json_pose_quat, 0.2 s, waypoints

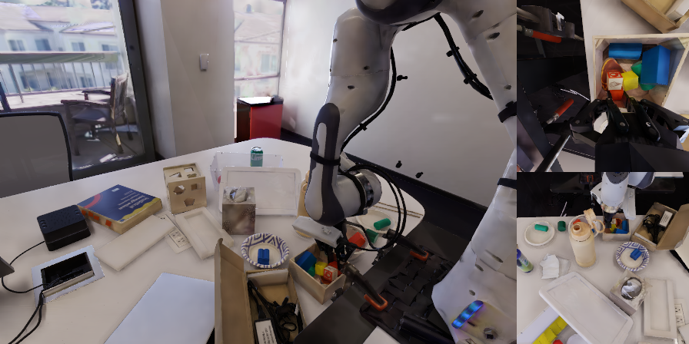R 304 -30 45, -23 -5 -97, 97 -1 -23, 28. Camera 36 535 641, 66 -59 -46, -66 -75 4
{"arm": {"position": [0.304, -0.030, 0.045], "rotation": [0.064, -0.704, -0.700, 0.097], "gripper": 0.028}}

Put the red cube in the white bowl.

{"arm": {"position": [0.311, -0.023, 0.115], "rotation": [0.067, -0.702, -0.702, 0.097], "gripper": 0.000}}
